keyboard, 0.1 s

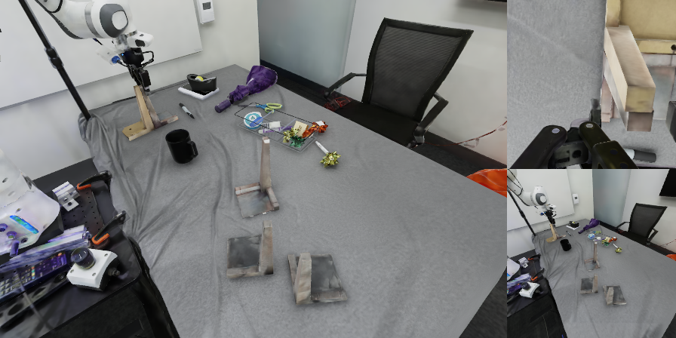R -463 438 970, -3 100 2, -67 -3 75, 56. Camera 611, -4 68 74, 100 6 0

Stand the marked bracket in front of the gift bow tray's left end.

-
